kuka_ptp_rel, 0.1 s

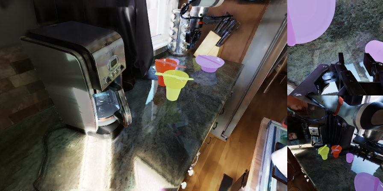R joints -15 28 -17 -84 13 111 -27, 612 -324 162, 1 6 -100, 15 99 6, 40. Camera 260 548 450, 52 -61 -61, -76 -65 1

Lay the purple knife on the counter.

PTP_REL {A1 -0.74, A2 -0.45, A3 -0.33, A4 -0.50, A5 -0.26, A6 0.01, A7 -1.79}
GRIP(40.4)
